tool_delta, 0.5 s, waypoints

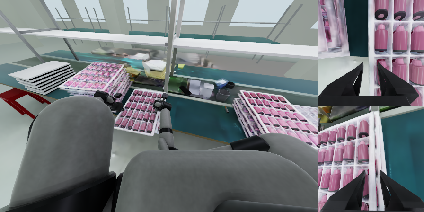R 10 551 522, -7 74 67, 94 27 -21, 35. L -319 558 499, 13 91 40, 98 -5 -21, 36. Base. Camera 672, 0 72 70, 100 0 0

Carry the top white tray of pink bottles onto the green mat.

R495502509500500500501 L497499510500500500500 B500500500
